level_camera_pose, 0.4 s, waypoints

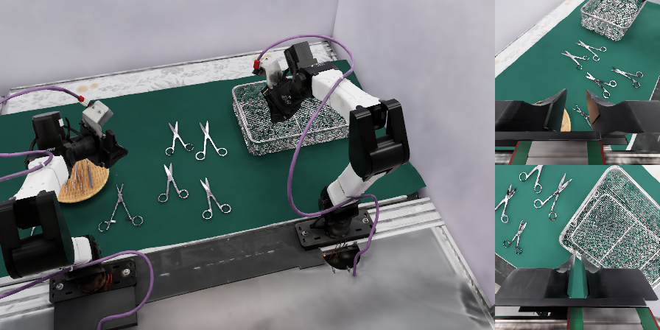R 73 863 850, -52 77 38, 59 1 81, 14. L -330 857 740, 59 38 71, 76 1 -65, 43. Camera 1008, 0 78 62, 100 0 0
R518716462448577538559501581014 L417714435559538571576501435043

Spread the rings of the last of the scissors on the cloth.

L413714433555536575581500441043
